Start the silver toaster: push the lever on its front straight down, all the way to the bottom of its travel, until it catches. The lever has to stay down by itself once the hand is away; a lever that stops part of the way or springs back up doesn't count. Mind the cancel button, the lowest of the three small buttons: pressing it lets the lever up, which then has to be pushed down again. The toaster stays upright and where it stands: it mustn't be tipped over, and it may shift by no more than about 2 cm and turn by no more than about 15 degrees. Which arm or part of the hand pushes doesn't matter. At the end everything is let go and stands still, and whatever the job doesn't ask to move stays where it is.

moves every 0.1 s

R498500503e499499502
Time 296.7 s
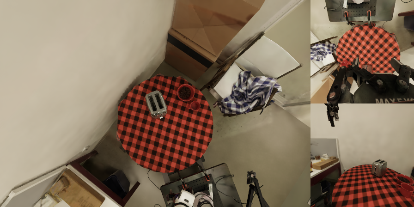C584 R536745154511599511407514467088e605689053

R494502512500500501500e496495510
R487504527501499502500e491489521
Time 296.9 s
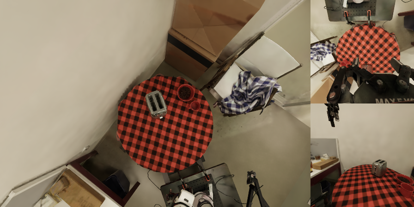C584 R535745155510599512407513467088e604689054

R480508545502499504500e485483536
R474512564502499505500e479478552
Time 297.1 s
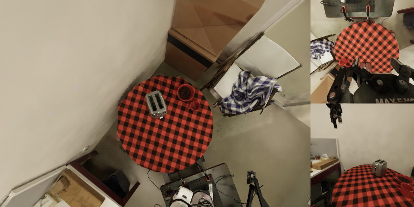C584 R532747160507599514407512466088e603687057

R470518581502500505500e473476568
R466526595501500506500e467477583
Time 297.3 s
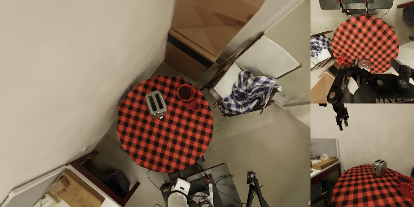C584 R528750171504599516406509466088e600684065

R463536606501500506500e462481595
R463548614502500506500e458489604
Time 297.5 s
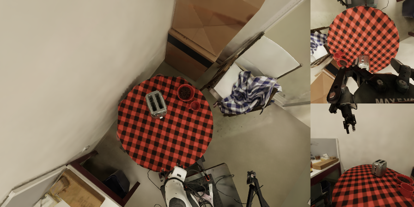C584 R523755185500598517406506466088e595681077

R465560619503500505500e457499609
R475545587502500503500e468503582
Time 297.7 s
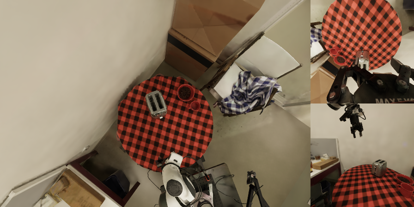C584 R518765201497598519406503467088e590681091

R478553586502500503500e468512582
R479561588504500504500e468521583
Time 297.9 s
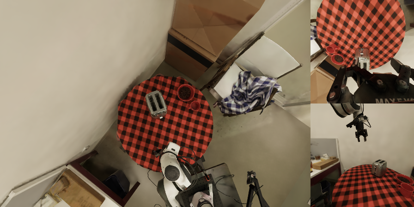C584 R515773212495598520405501467088e585682103

R481575596506500504500e466531589
R486591597506499503500e465541594
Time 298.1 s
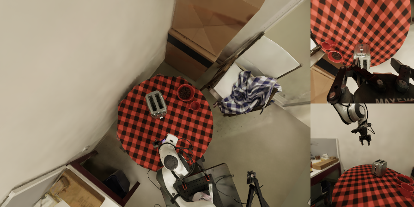C584 R513784224492597523405500468088e581686114

R491600591506499502500e467550593
R496601582506499502500e471556585
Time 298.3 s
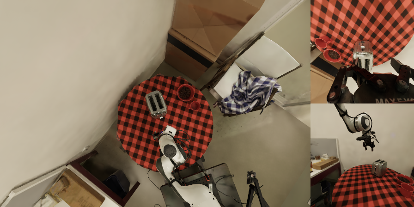C584 R512800236491596526405499468088e576692127

R499595570506498501500e475558574
R501584558506498501500e480555561
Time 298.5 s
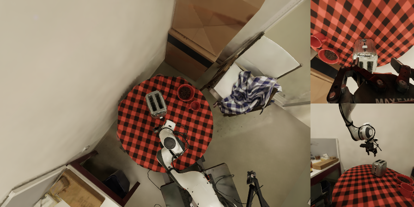C584 R512815245489596528405499468088e572700137

R501569547505498501500e484550548
R501552537505498500500e488541536
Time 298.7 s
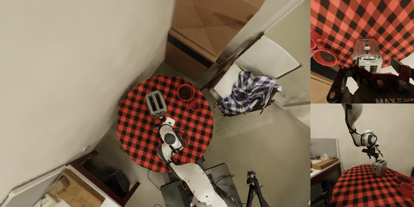C584 R513827250488595529405498468088e570707144

R501533528504498500500e492529524
R500515520503498499500e496517513
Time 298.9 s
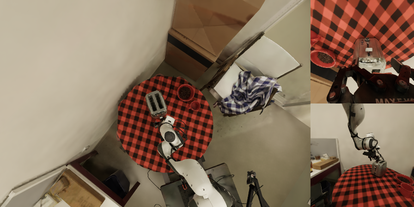C584 R513833253488595530406498467088e569711148

R500502515503498499500
R501496512502498499500
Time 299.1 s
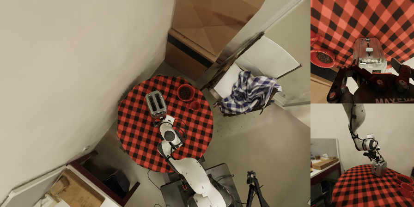C584 R513834254488594531406499467088e569712149

R502495509
R502496508
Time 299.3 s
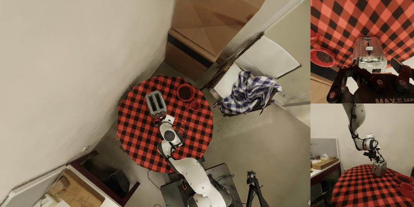C584 R512833255488594531406499467088e569712149

R503498506
R502499505
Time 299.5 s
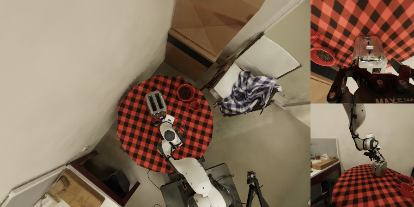C584 R513832255488594532406499466088e569712149

R502500503
R501501502
